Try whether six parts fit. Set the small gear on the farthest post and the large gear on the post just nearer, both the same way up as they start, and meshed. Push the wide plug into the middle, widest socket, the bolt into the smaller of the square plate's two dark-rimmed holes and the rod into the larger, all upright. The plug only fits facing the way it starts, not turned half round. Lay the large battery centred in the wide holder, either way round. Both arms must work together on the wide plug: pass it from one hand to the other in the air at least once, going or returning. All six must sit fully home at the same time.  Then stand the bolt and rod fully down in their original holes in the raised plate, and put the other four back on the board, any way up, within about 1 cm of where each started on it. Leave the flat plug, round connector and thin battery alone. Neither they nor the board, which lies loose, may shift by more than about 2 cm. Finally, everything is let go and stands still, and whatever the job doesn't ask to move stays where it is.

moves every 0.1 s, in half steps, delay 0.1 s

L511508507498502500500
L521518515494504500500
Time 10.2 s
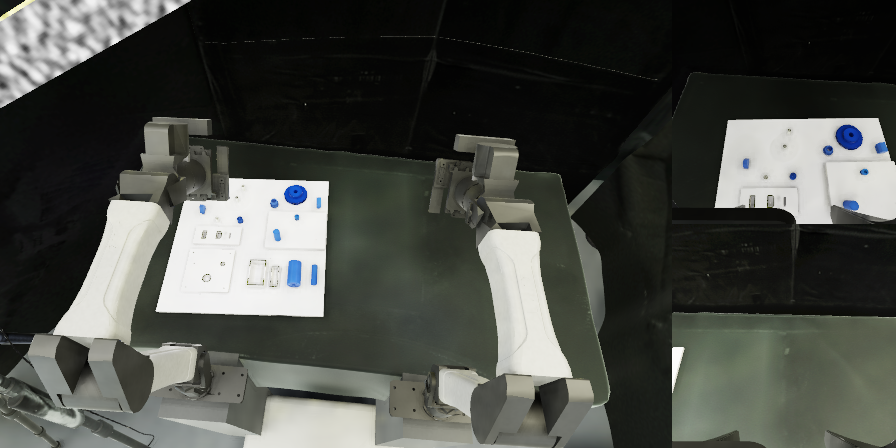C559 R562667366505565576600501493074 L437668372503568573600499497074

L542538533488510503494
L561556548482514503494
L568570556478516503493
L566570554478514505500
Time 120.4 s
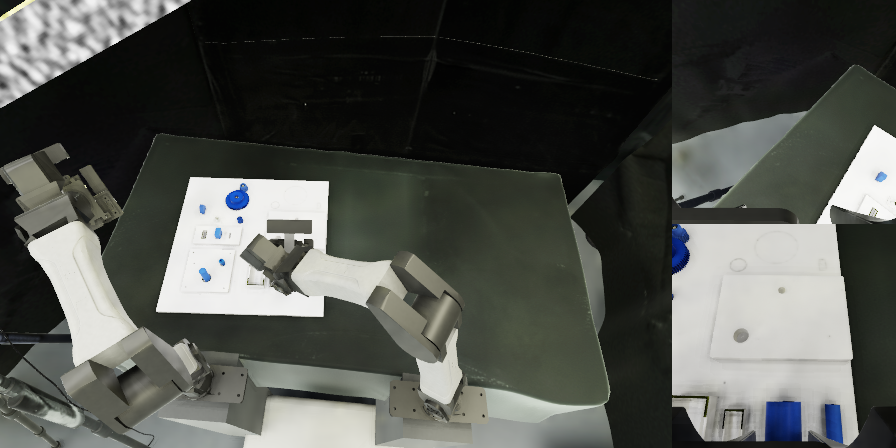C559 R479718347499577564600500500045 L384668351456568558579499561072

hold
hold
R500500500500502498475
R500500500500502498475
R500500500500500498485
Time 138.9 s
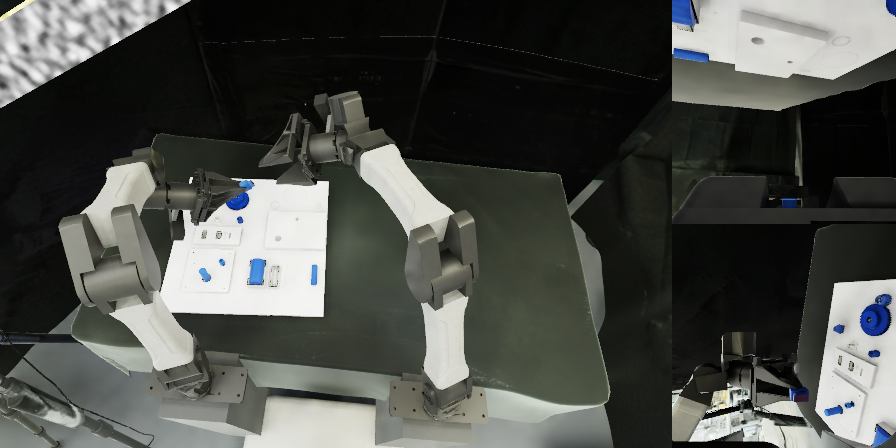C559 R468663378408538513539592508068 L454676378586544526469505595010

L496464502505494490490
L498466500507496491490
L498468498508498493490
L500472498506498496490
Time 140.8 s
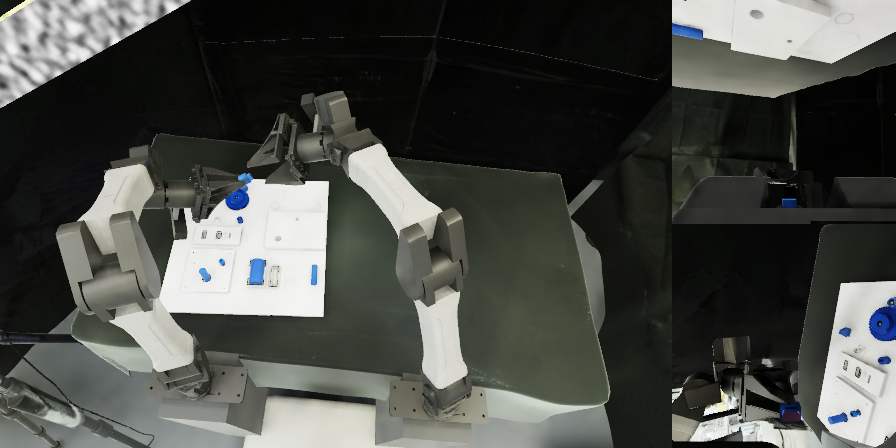C559 R462665379408538512539591510068 L454671379588539529466506594010

R468522508498500500494
R470522506498500500493
R472522506
R478522503
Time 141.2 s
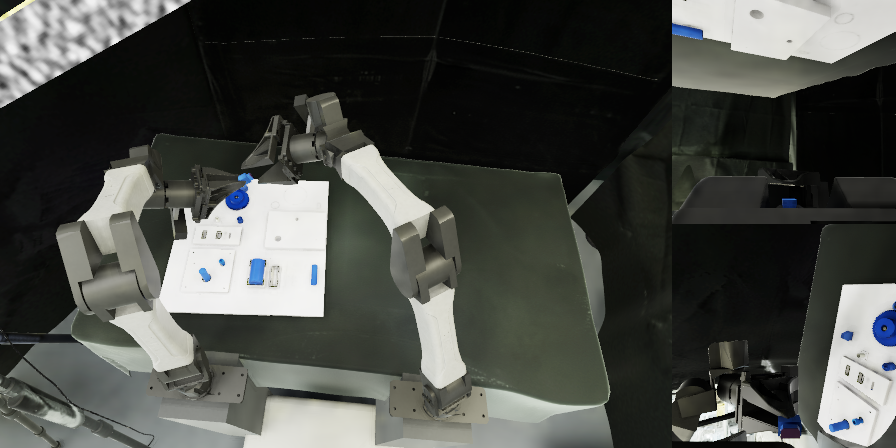C559 R458666380408538513539591511061 L454671379588539529466506594010

R480518503
R484516505
R488512503
R490512503
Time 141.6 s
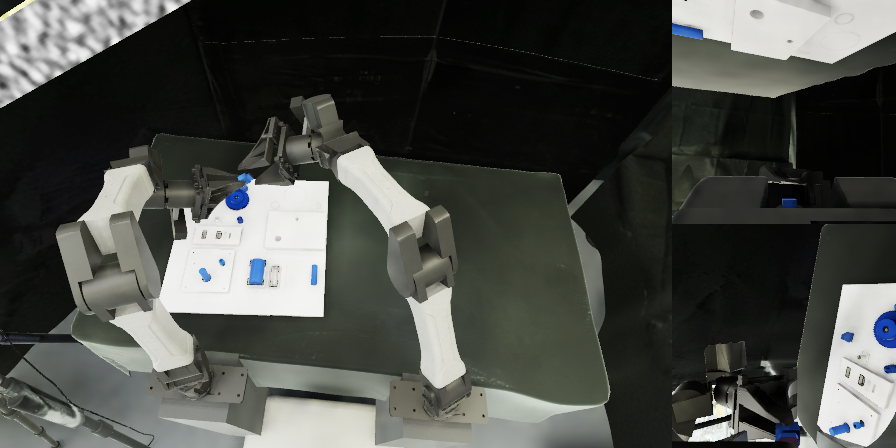C559 R456667380408538513539591510060 L454671379588539529466506594010

R492514501
R492512501
R492514501
R492514501
R494512500
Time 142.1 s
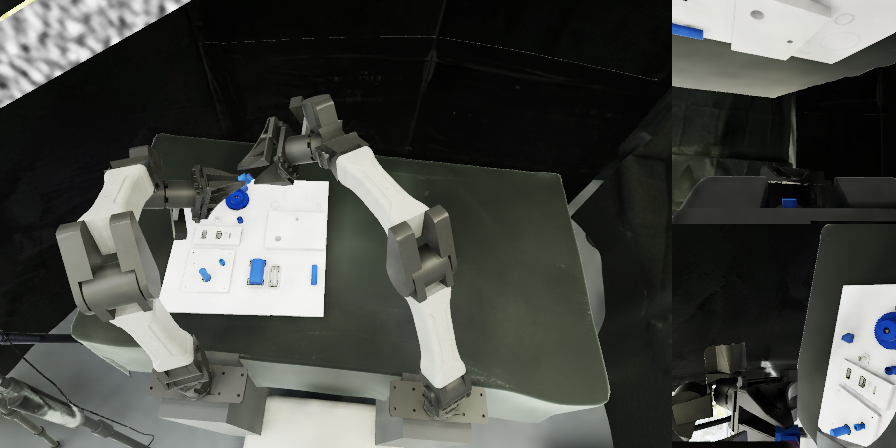C559 R456668380408538513539592510060 L454671378588539529466506594010

R498506500
hold
hold
hold
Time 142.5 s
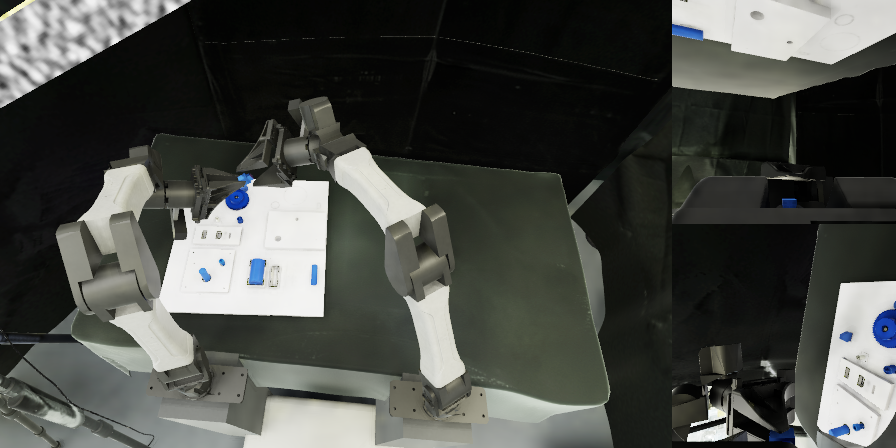C559 R455669380408538512539591509060 L454671378587539529466506594010

hold
R502498500500500500460
R502498500500500500460
R502498500500500500460
R502498500500500500476
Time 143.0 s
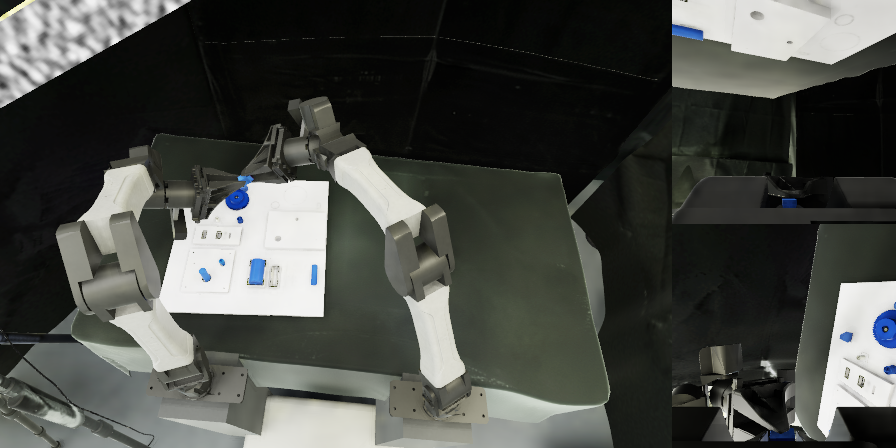C559 R455669380408538512539592509021 L454671378587539529466506594010

R502498500500500500483
R502498500502500500483
R502498500502500500483
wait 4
L500500500500502500524
L500500500500502500524
L500500500500502500522
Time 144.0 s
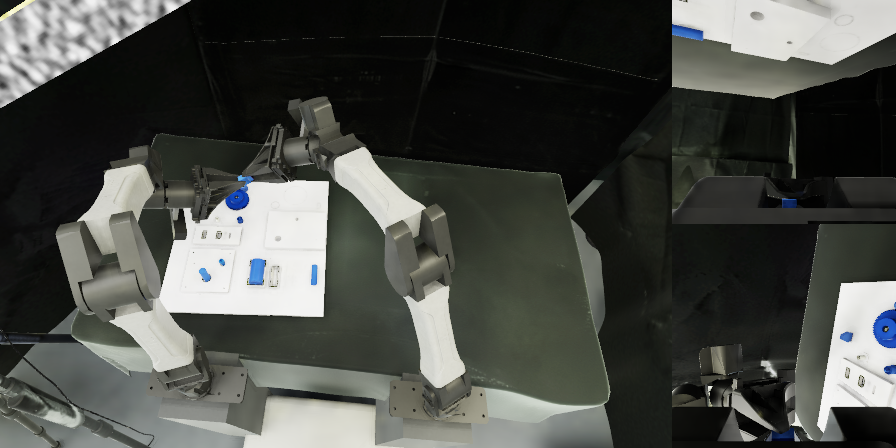C559 R455669380408538512539592509017 L454671378587539529466506594021

hold
L498500504
L498500506
L498500506
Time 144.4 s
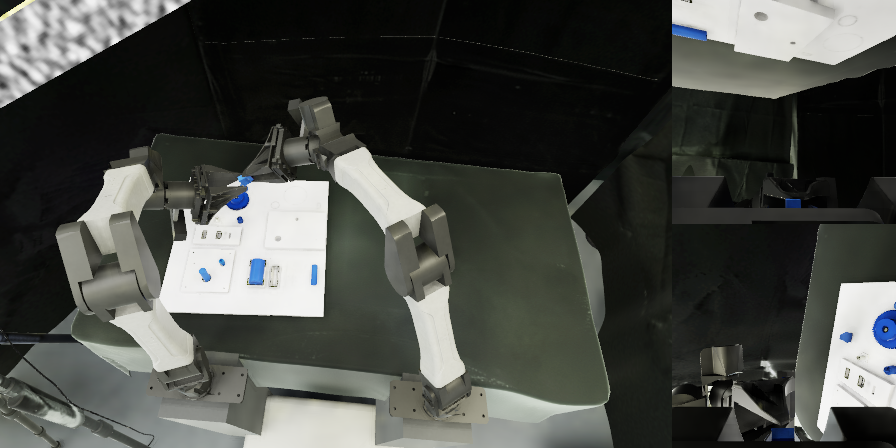C559 R455669380408538512539591509017 L454671378588539528467506594034

R512492503 L498502506
R525486508 L498504504
R544494521504502494490 L500504502
R559498536509504485490 L500502502
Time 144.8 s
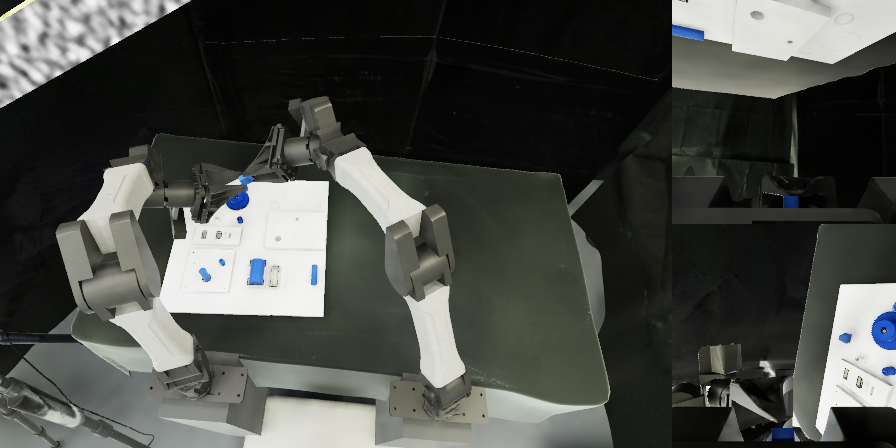C559 R456670381409539513540591510017 L454671378588539528467506594034

R558532550522508468490 L494500498506500506500
R548572561531510450490 L490500497511500511500
R546624559531510432490 L478502494524502526500
R552664553527508420490 L471500488535506540500
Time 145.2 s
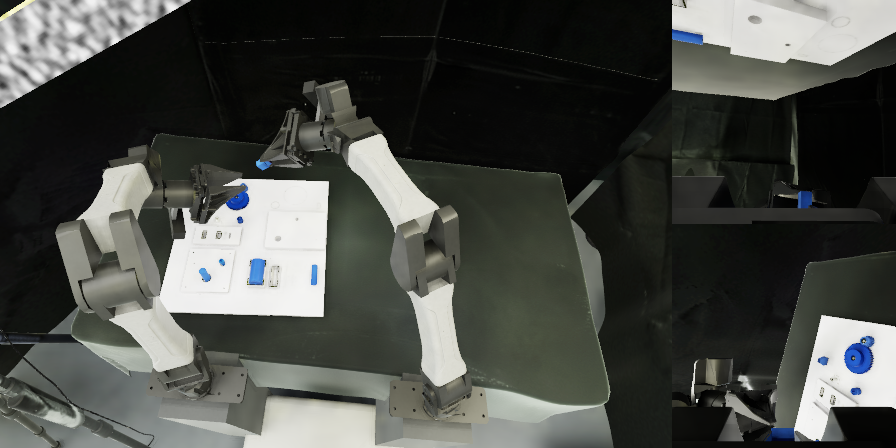C559 R465668390415546525551583522017 L453672378587541529467503594034

R569672539522502410490 L461496483546508555500
R580656531522496408490 L456490477555510564500
R588624524522490410490 L450488473557514570500
R593602516520488414490 L446492474557514574500
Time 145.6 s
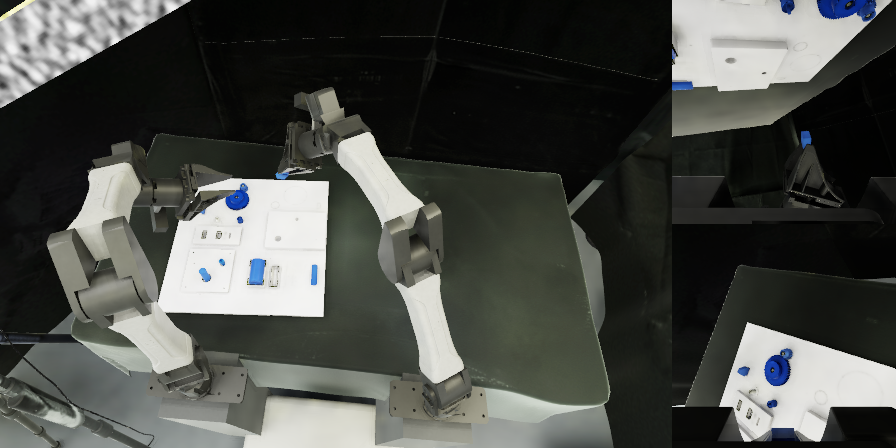C559 R473688398438570535579553532017 L446672377576553536472477593034

R591584508515486423490 L436498476553518579500
R584578502509484427490 L432502475548518581500
R568572499504484438490 L424500477546520585500
R556568496500486444490 L420500475542518585500
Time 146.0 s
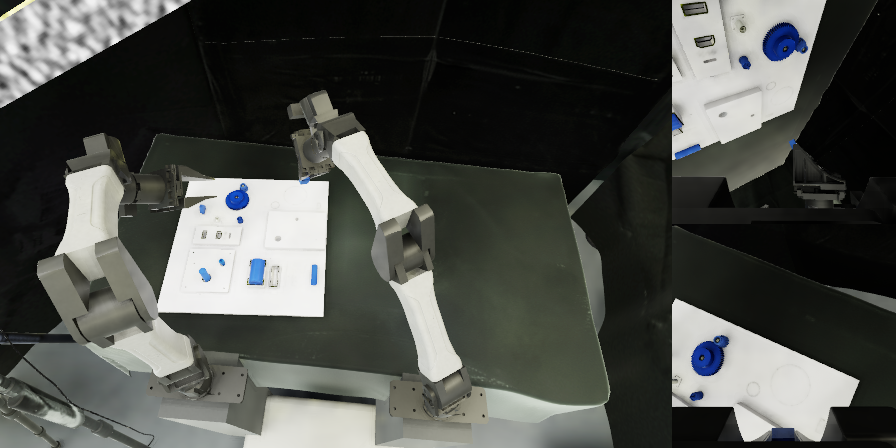C559 R485696400463583541589519541017 L437672374557567547492448585034

R543568489497490458490 L414498472538520588500
R533568490494492472490 L408496472534520590500
R523574490495494482490 L400494471528520592500
R512564497497496492490 L394494471524520595500
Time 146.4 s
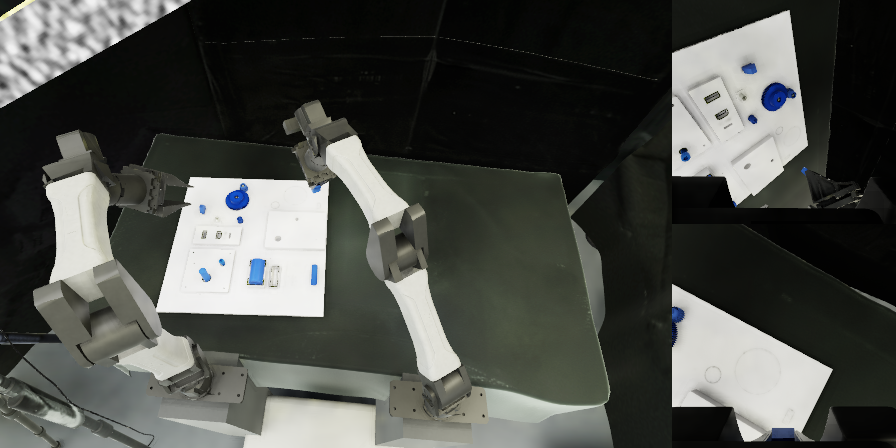C559 R491706399478590538589502546017 L425672370533577555522438575034

R503540508 L387490466522518595500
R495516516510500503490 L385488464521518595500
R491504521512500505490 L383486454509516596516
R491502517510500505490 L384492446498514594516
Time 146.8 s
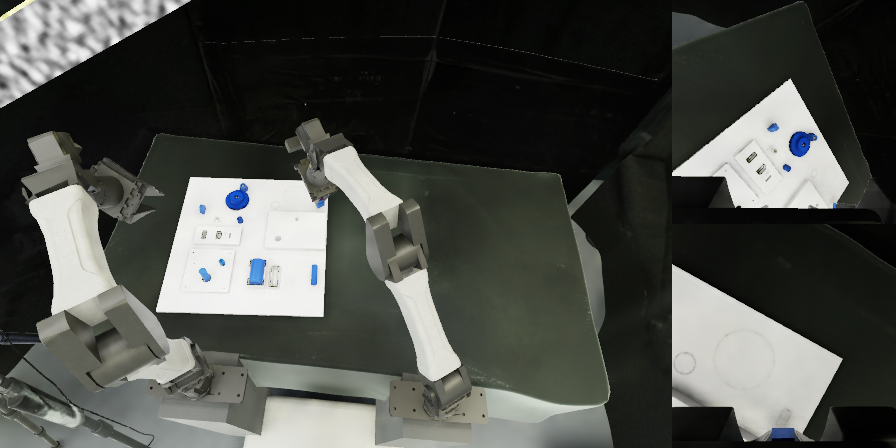C559 R493717397481592534588500547017 L409671364502579562554447565038

R493500515508500505490 L390494443490510589521
R495500510508500503490 L394494441488508583511
R494494506506500504490 L410492448489506571515
R496488506506500504490 L421488455490506561506
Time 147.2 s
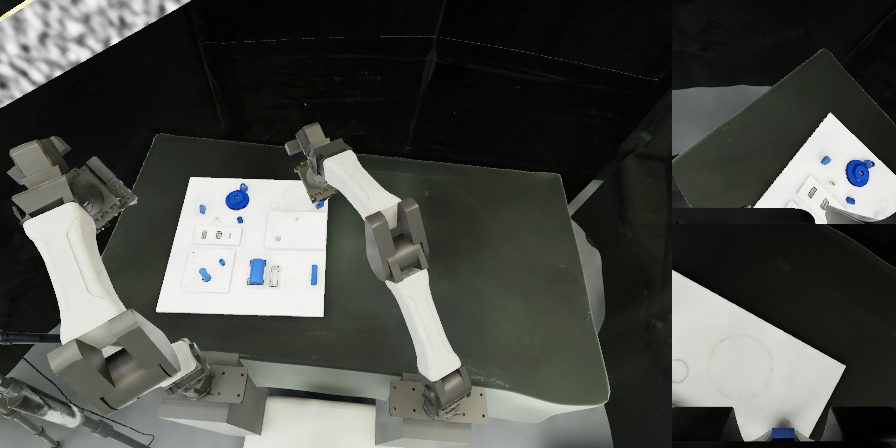C559 R492720399480591537588500547017 L394670356474576560574476563065

R498488506 L442490470495506546508
R498490502 L458490479496504536500
R498488500 L475494488500502524500
R498490500 L487494493501502516500
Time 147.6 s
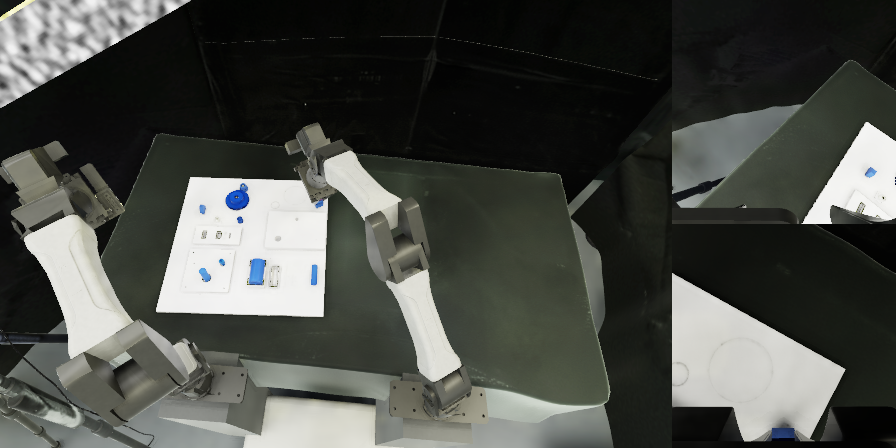C559 R492720399480590538588500547017 L385669352459571557578495562072

R500490502 L494494496503502510500
R500490502 L498496496502500506500
R500492500 L500496496504500506500
R500496500 L500496496
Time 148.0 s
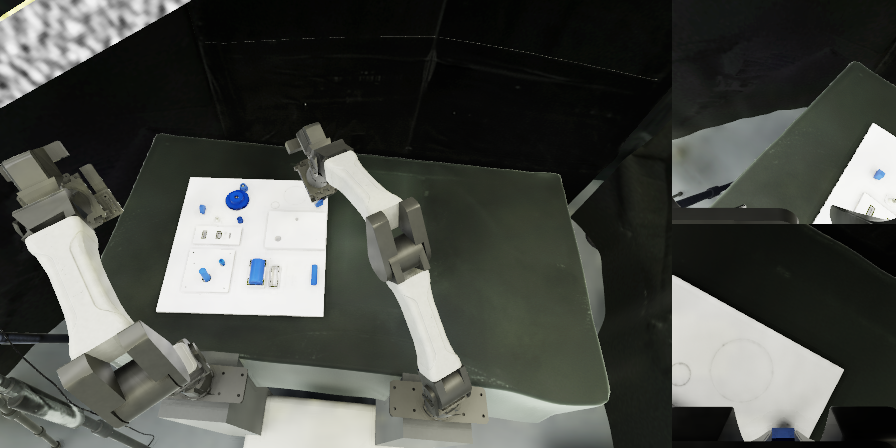C559 R492719399479590539588500547017 L384669352457570557579498561072

L500496498
hold
hold
hold
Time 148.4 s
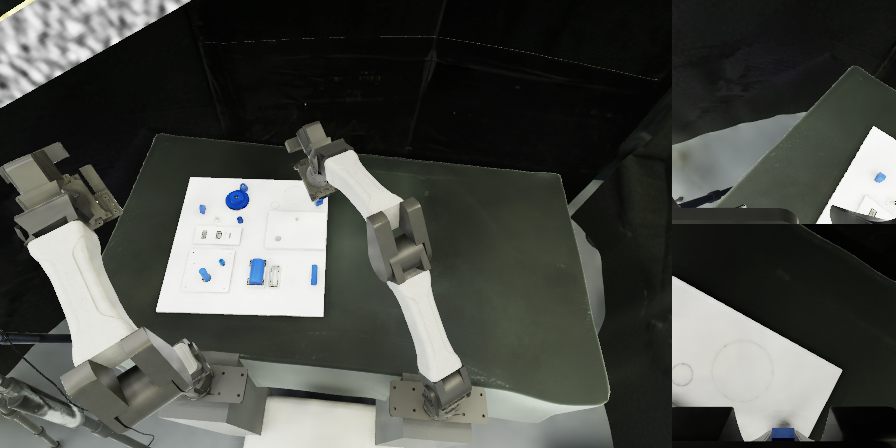C559 R492718399479590539588500547017 L384668351456568559579499561072

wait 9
R500506498
R500510498
R500514500
R500518500
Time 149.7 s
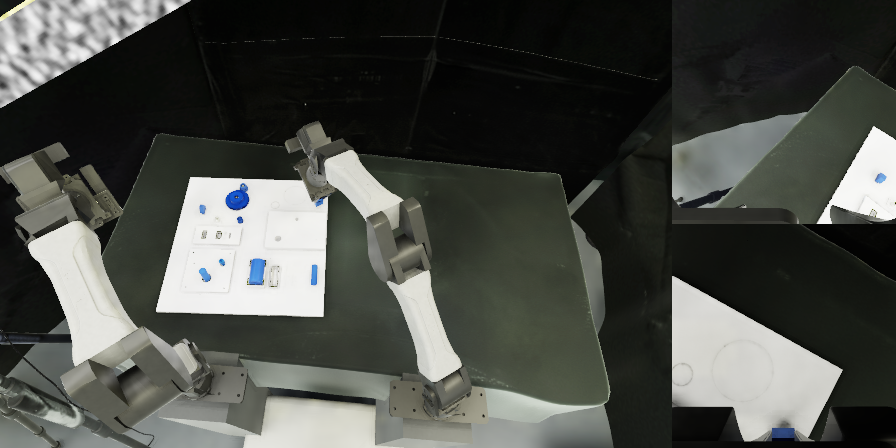C559 R492718399479590539588500547017 L384668351456568559579499561072

R500516502
R500518500
R500516500
R500514500
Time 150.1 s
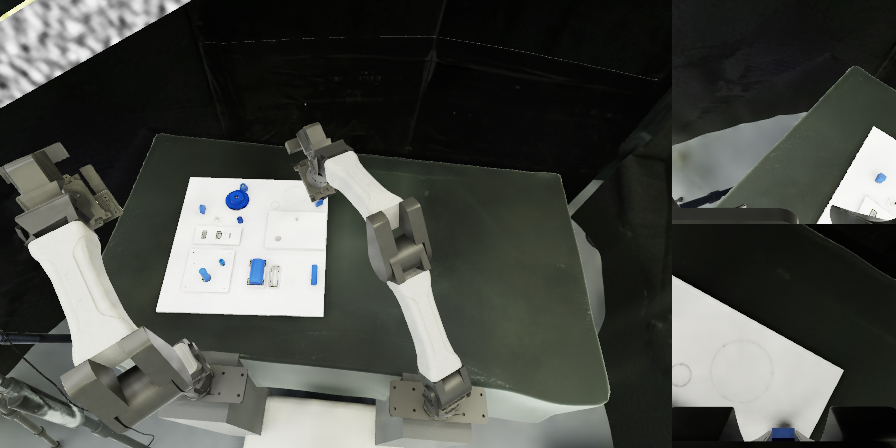C559 R492719399479590539588500547017 L384668351456568559579499561072

R500510500
R498510502
R498510500
R500510500
R500510500
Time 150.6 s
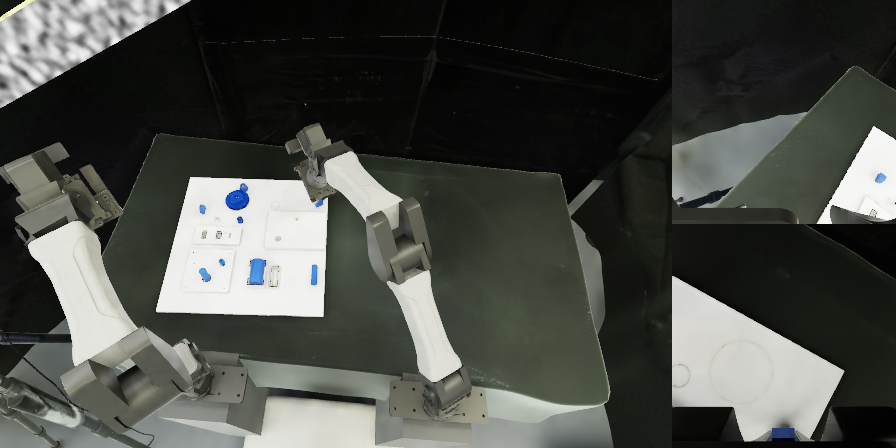C559 R492720400479589539588500547017 L384668351456568559579499561072

R500508498
R500506500
R500506500
R500506500
R500506500
R500506500
R500506500
R500506500
R500506500
R500504500
R500504500
R500504500
R500504500
R502504498
R502504498
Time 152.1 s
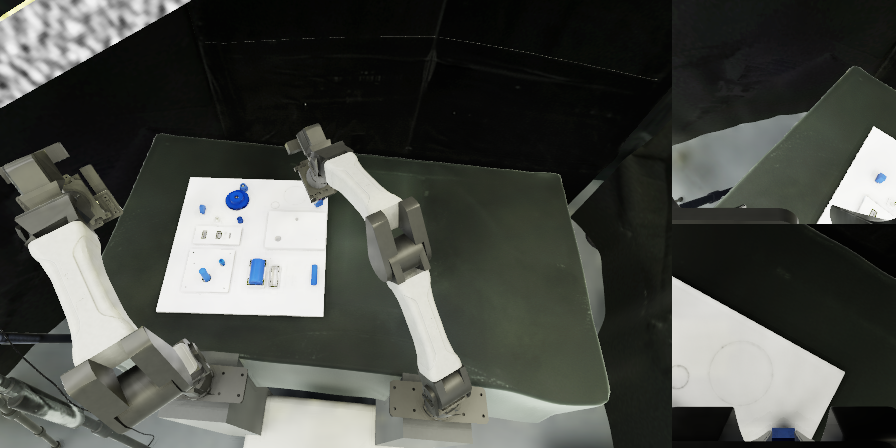C559 R492720400479589540588500547017 L384668351456568559579499561072

R502504498
R502504498
R502504496
R502504498498500498520
R502504496498500498520
R502504498498500498518
R502500496
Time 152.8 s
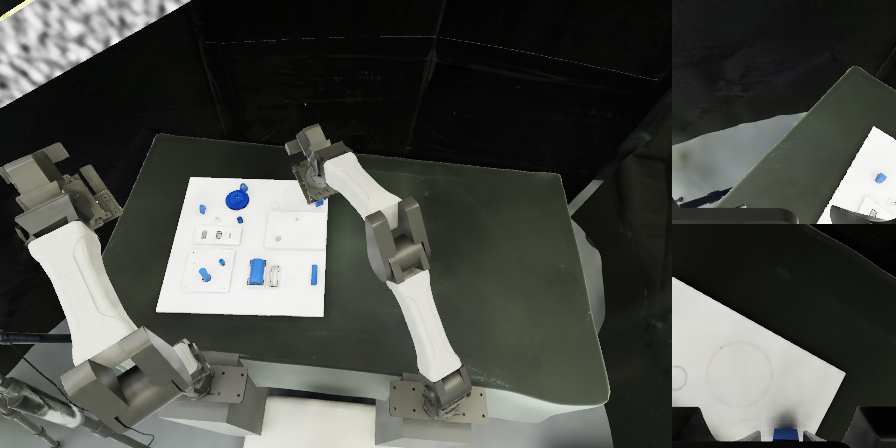C559 R492722400479590539588500547037 L384668351456568559579499561072

R500486500
R498482500
R500484500
R500484502
R500468502
R498454502
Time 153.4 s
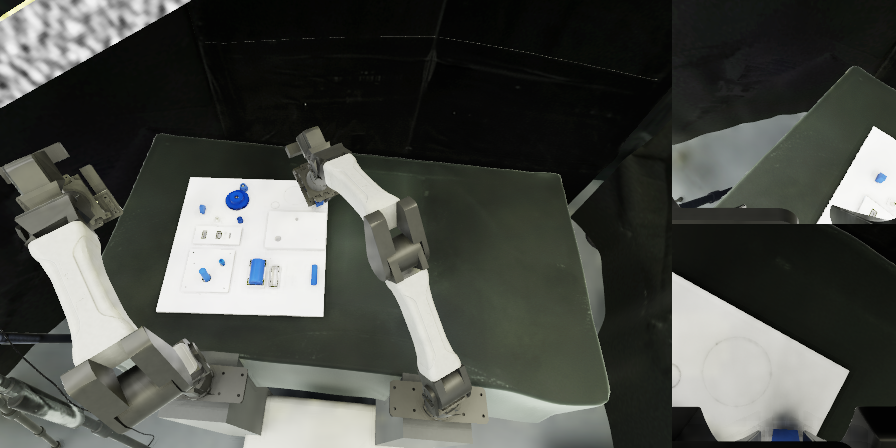C559 R492723399480591537588499548036 L384668351456568559579499561072

R492422503
R490400501506500504500
R468412474506492506500
R446438446506484506500
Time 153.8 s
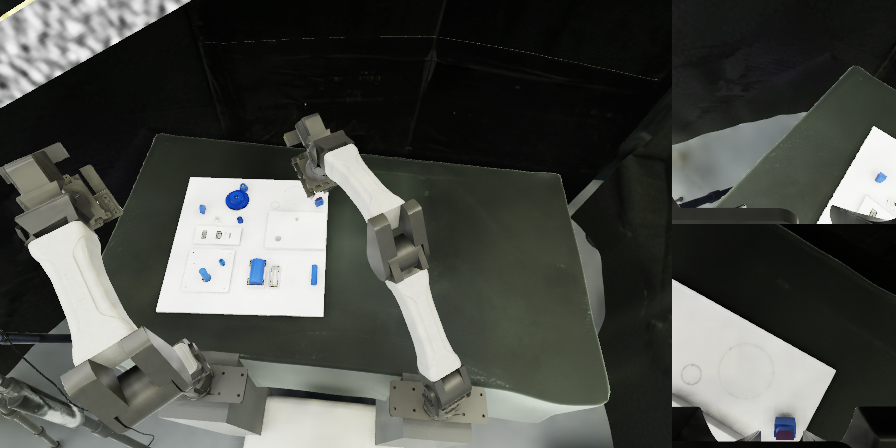C559 R491712400479589540588499548036 L384668351456568558579499561072

R422470415504478506500
R404480410507474508500
R390482417515472513495
R385480428519472517495
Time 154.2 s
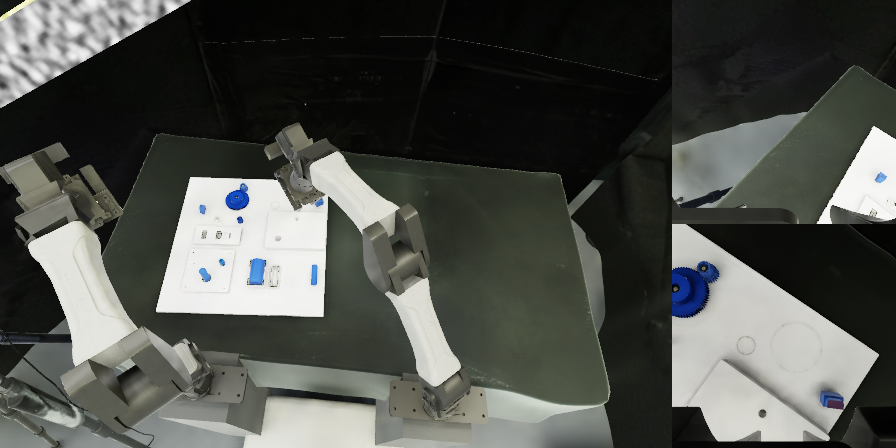C559 R482710386476591535582499557034 L384668351456568558579499561072

R383476428519472519500
R379472430519472521500
R377472428520472523500
R380474422518472523500
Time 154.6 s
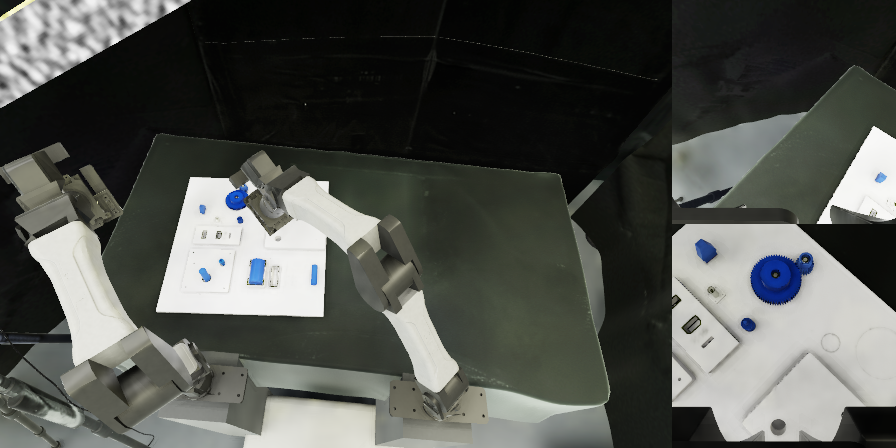C559 R465712371468589533571499570030 L384668351456568558579499561072

R387476426517474521500
R393476431515476521500
R408474446513480521496
R423476457513484519500
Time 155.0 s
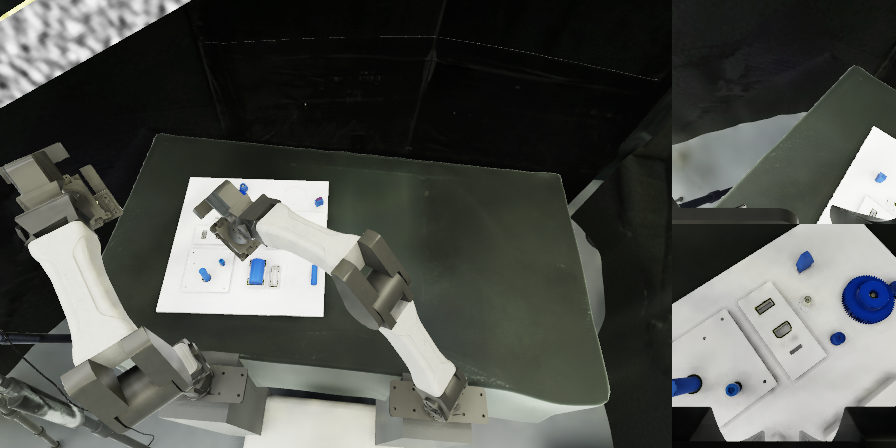C559 R449712357458585531559499581030 L384668351456568558579499561072

R446480474509490515500
R461484483507494512500
R476486494507498510500
R482488499505500508500
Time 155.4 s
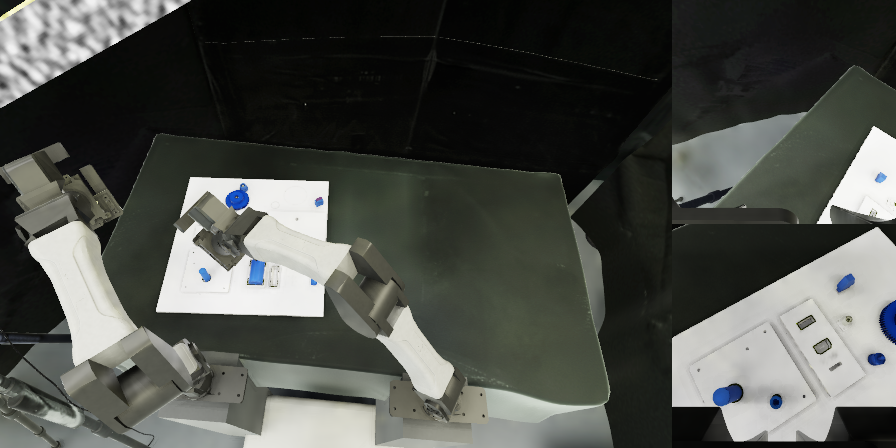C559 R442711351453583531554499584024 L384668351456568558579499561072

R484488501505500508500
R486488501505500508500
R486488501505500508500
R486488501505500508500
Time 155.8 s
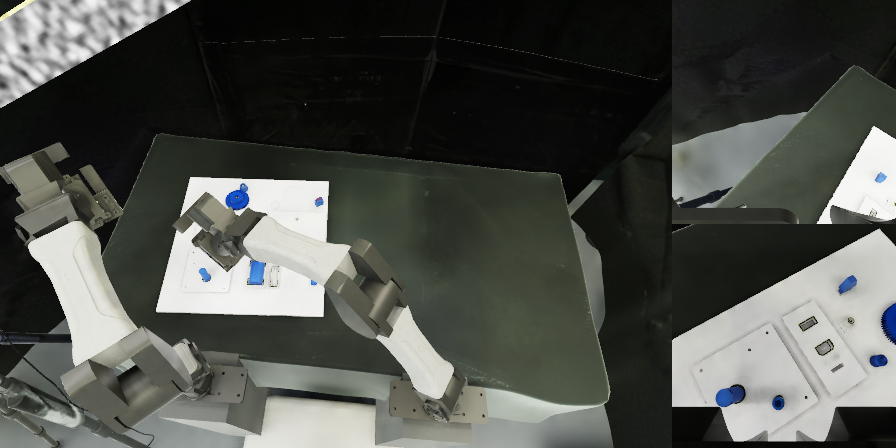C559 R441711351452582531553499585024 L384668351456568558579499561072

R488490501503500508500
R494492498
R498492498
R498490500
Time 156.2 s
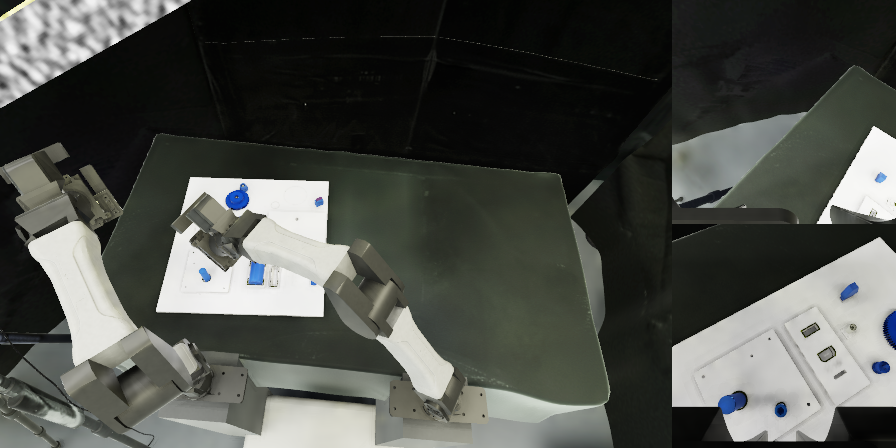C559 R440711351450581532553499585024 L384668351456568558579499561072

R498486500
R498488500
R498490500
hold
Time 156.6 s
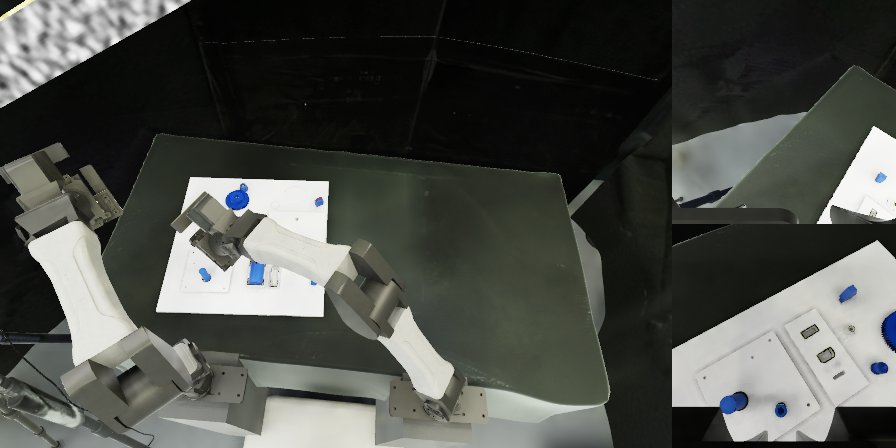C559 R440710351449580532553500585024 L384668351456568558579499561072

hold
R502504500
R502504500
R502504500
R502504500
R502504500
R502504500
R502504500
hold
R502504500
hold
R496510502
R490518505
R483526509
R475536514
R473544514
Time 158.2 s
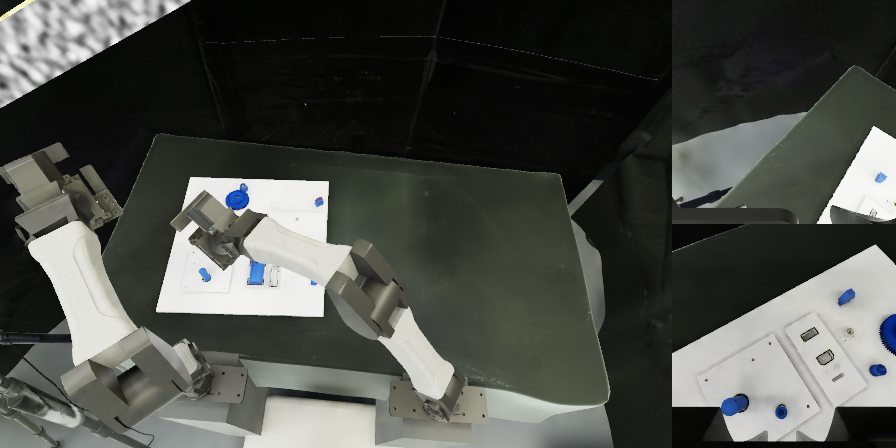C559 R439709352449579533553500585024 L384668351456568558579499561072

R477552510
R482548507
R484540507
R482530507
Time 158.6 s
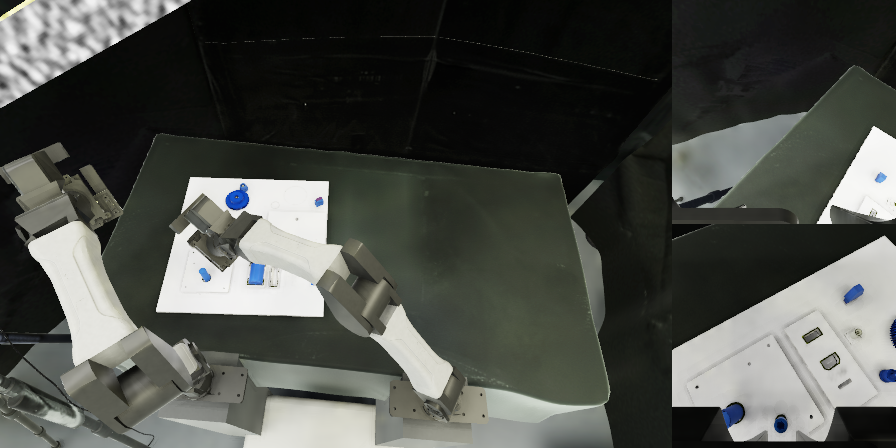C559 R437715353450581532553500585024 L384668351456568558579499561072

R484526505
R486528505
R490530503
R492530501
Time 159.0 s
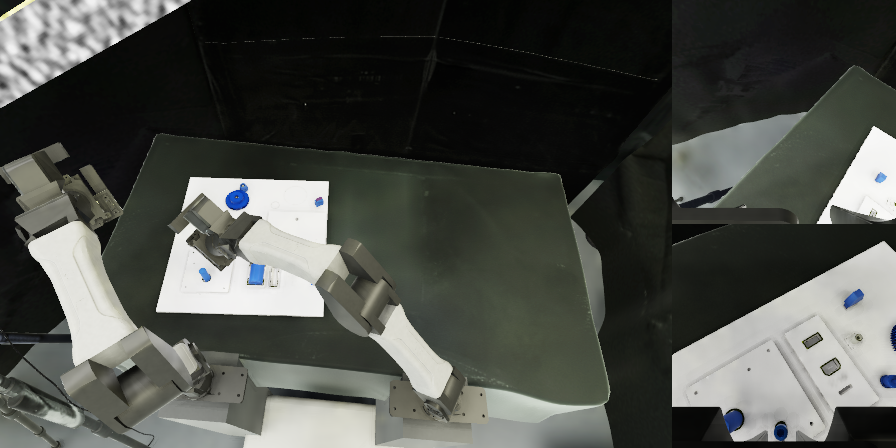C559 R436714353449579533553500585024 L384668351456568558579499561072

R494532500
R494532500
R494532498
R496528498
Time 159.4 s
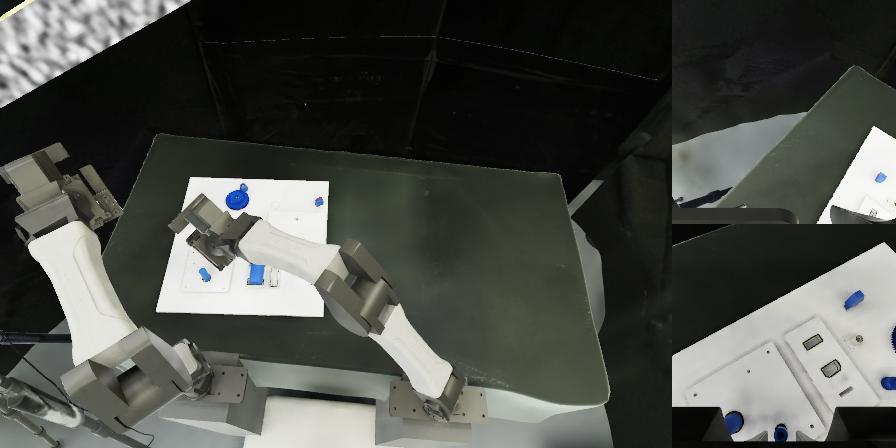C559 R436716354449579533553500585024 L384668351456568558579499561072

R496514498
R496500500
R496492504
R496492504
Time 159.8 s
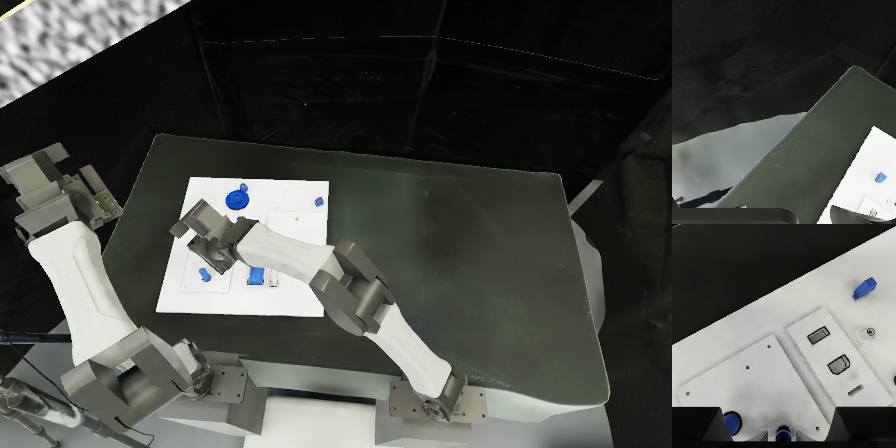C559 R436719353450581531553500585024 L384668351456568558579499561072

R498492502
R498492502
R498494502
R498494502
R500494502
R500496502
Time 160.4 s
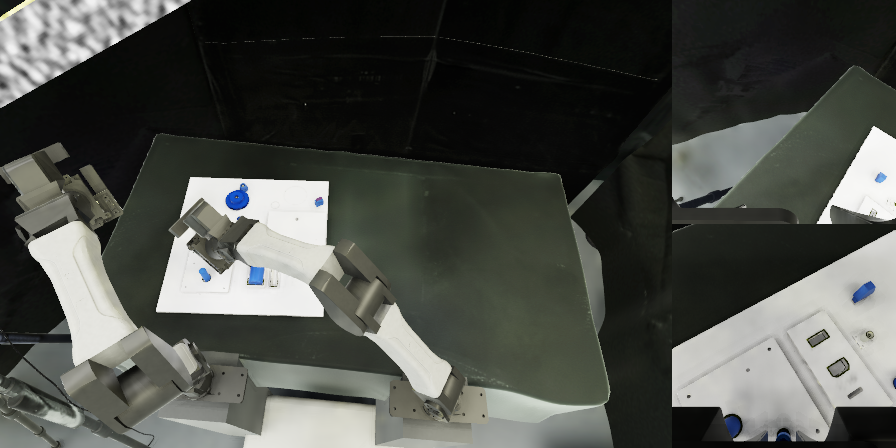C559 R435719353449580532553500585024 L384668351456568558579499561072

hold
hold
hold
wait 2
R502500500500498498475
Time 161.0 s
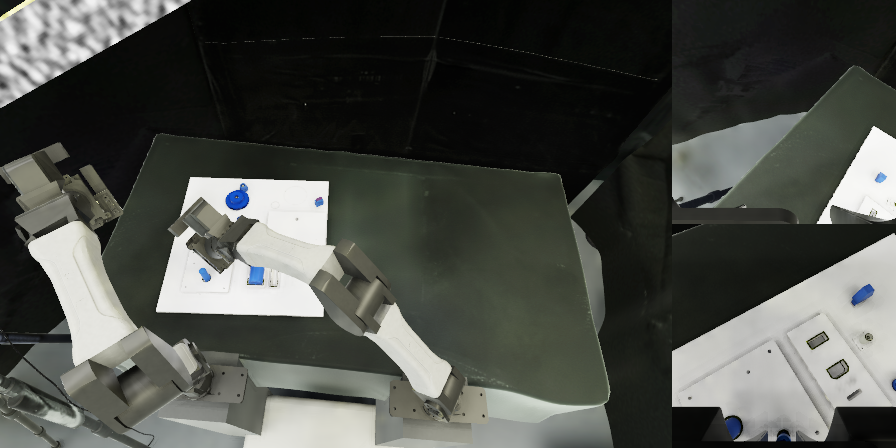C559 R435718353449580532553500585024 L384668351456568558579499561072

R504500500500498498475
R504502500500498498488
R504504498500500498490
R504502498500500498490
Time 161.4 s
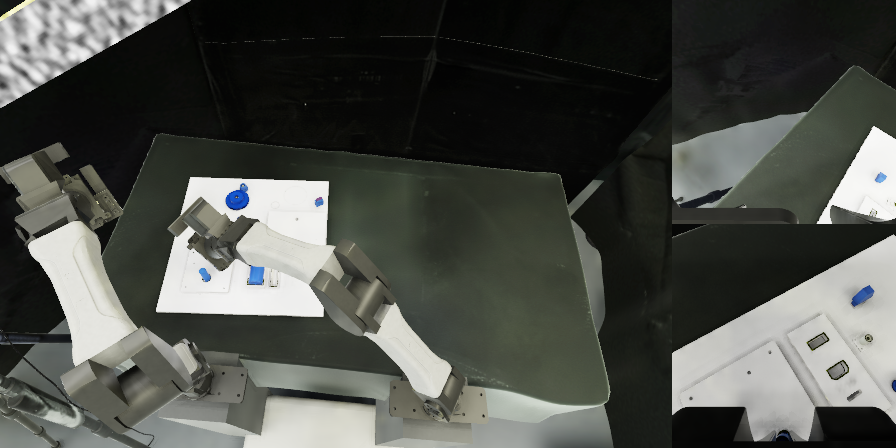C559 R435718353449580532553500585010 L384668351456568558579499561072

R504504498500500498490
R504490500
R502478498
R502448500
R502424498
R523406514498502500490
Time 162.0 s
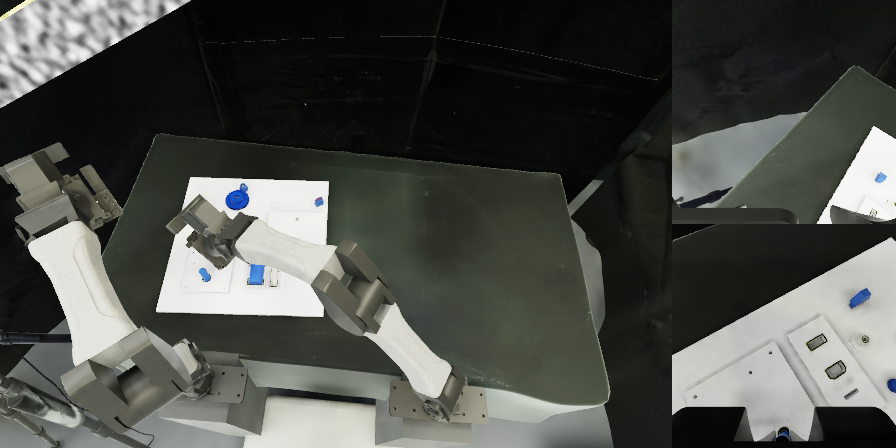C559 R435715353449580532553500585010 L384668351456568558579499561072

R546398531496506498490
R586424550488516495490
R615442574481526493490
R632466583478532494490
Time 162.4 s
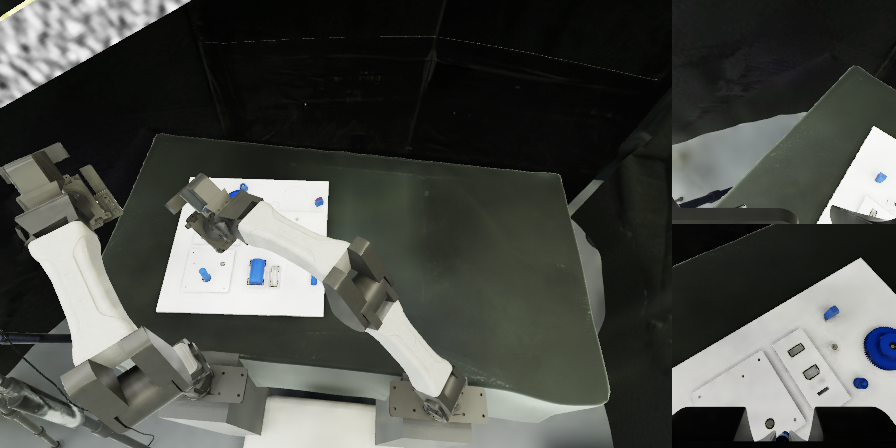C559 R440703359451581532557502582010 L384668351456568558579499561072

R632478581476532494490
R619484570476530498490
R607486563476528500490
R592502554476526500490
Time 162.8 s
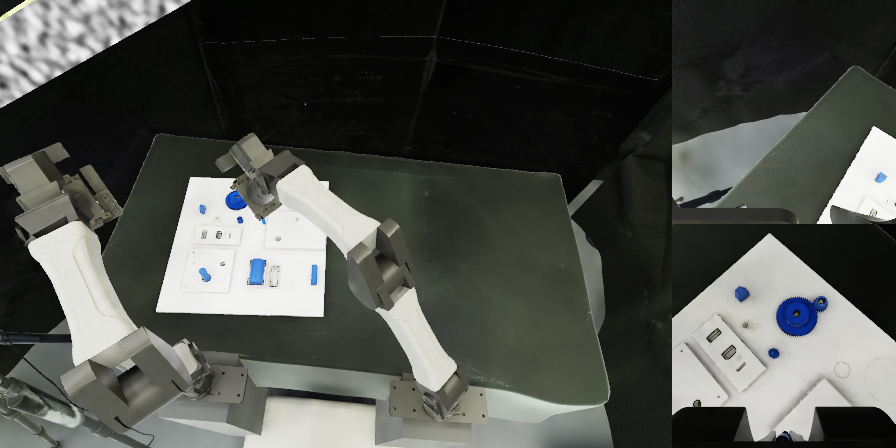C559 R461700376460586533572507569010 L384668351456568558579499561072

R585520548474524496490
R566552530476516494490
R549572515480510493490
R528578496484504495490
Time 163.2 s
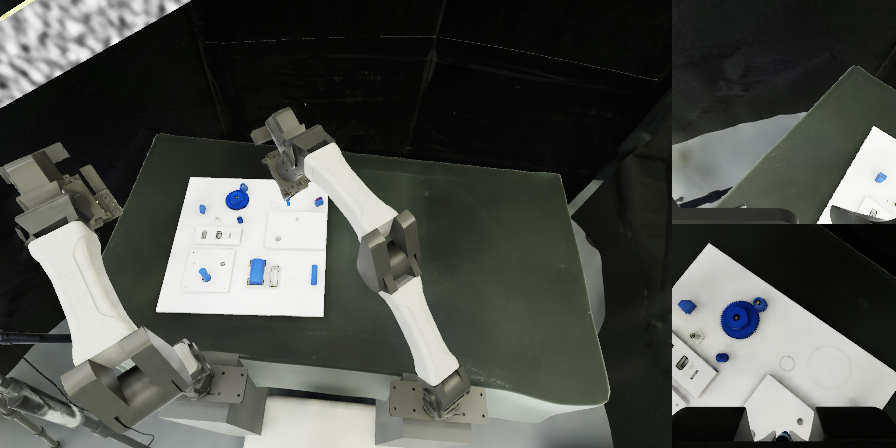C559 R475699387464588532580511558010 L384668351456568558579499561072

R507576491490500499490
R496558498
R493538509502498506490
R489516517507498508490
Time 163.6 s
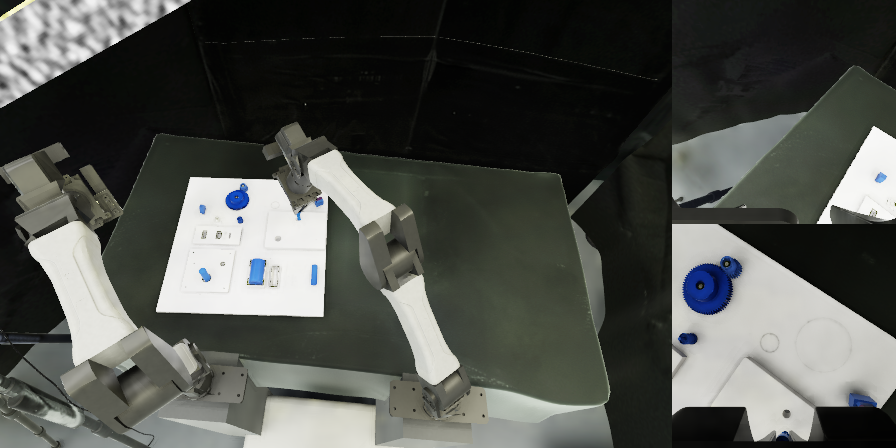C559 R479712385469592524582513556010 L384668351456568558579499561072

R489510517507498508490
R493506511504498506490
R496508504
R498508502
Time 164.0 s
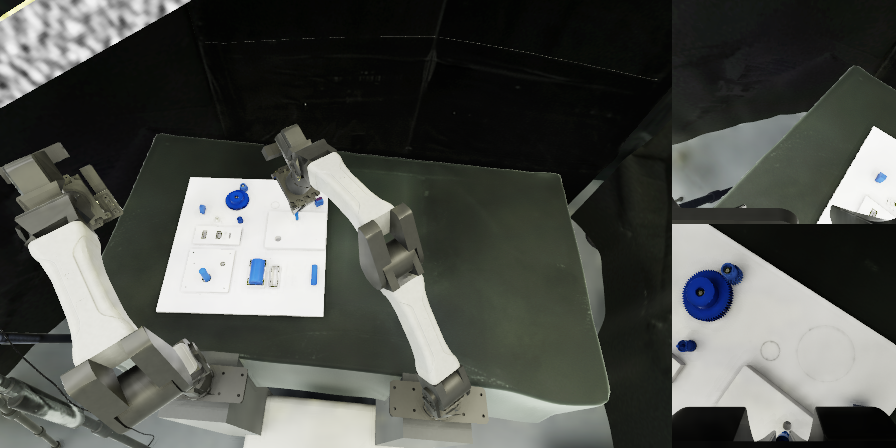C559 R478713386467591526581513557010 L384668351456568558579499561072

R498506502
R498506502
R498504502
R500506502
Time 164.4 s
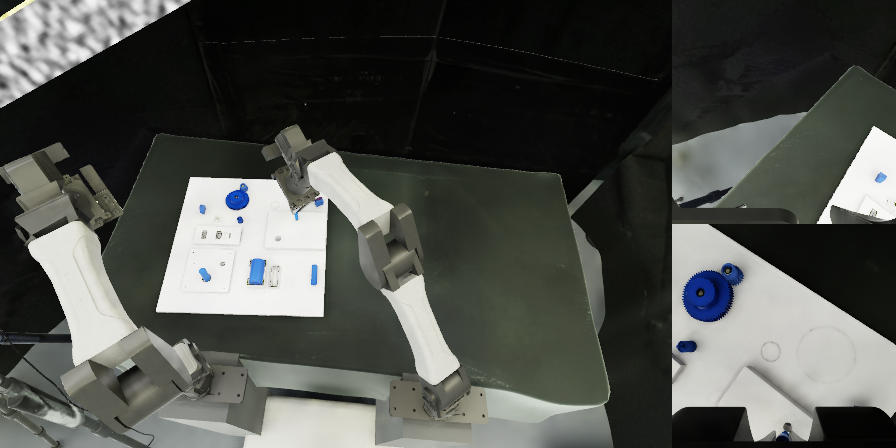C559 R478713386466590526581514557010 L384668351456568558579499561072

hold
hold
R500496502
R502496502
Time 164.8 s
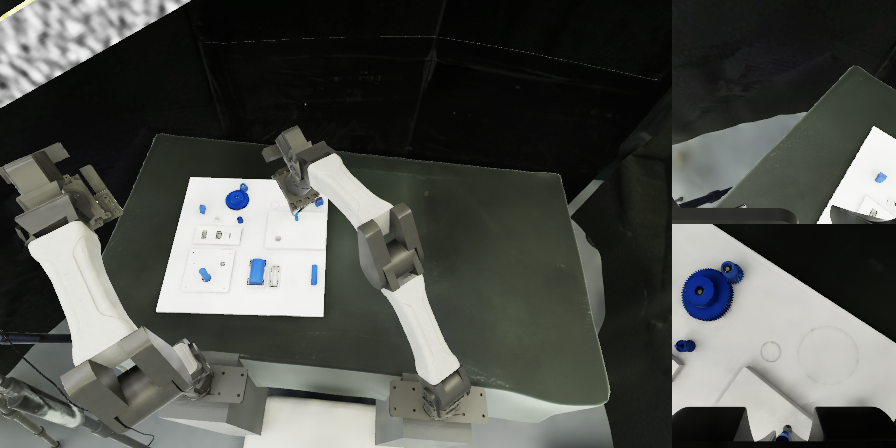C559 R478714386466590526581514557010 L384668351456568558579499561072

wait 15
R502498502
R504498502
R504498504
R504498502
hold
hold
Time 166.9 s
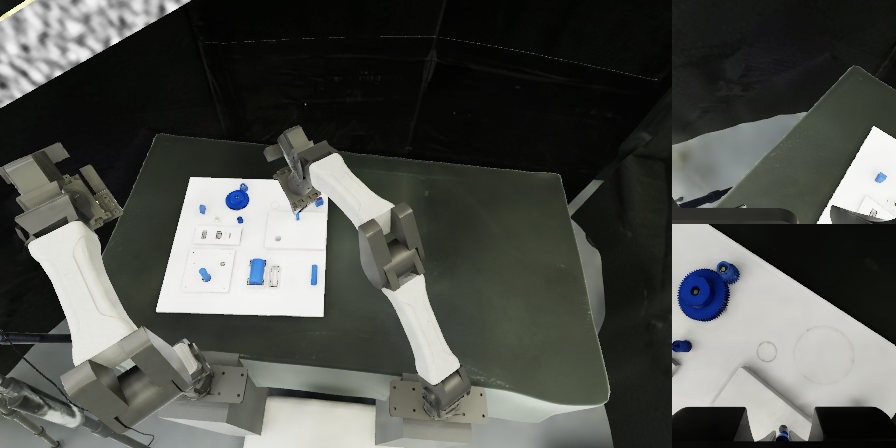C559 R479714387466590526581514557010 L384668351456568558579499561072

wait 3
R498500500
R498506500
R498508502
R498510502
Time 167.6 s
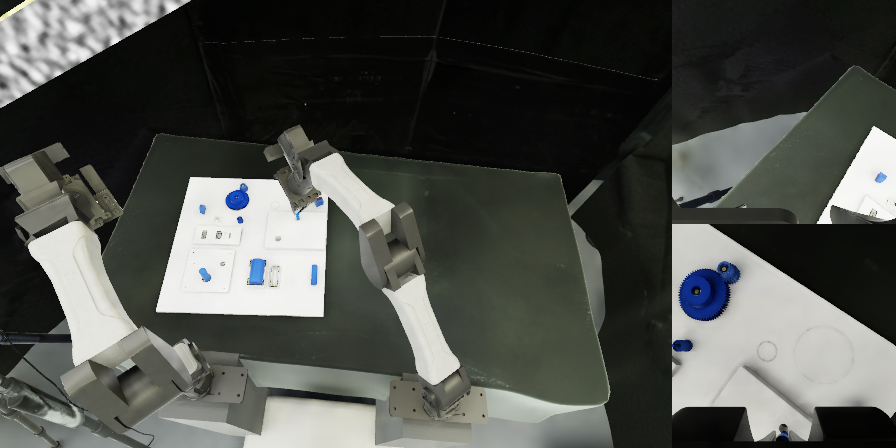C559 R479714387466590526581514557010 L384668351456568558579499561072

R498508504
R498510504
R498510506
R498510506
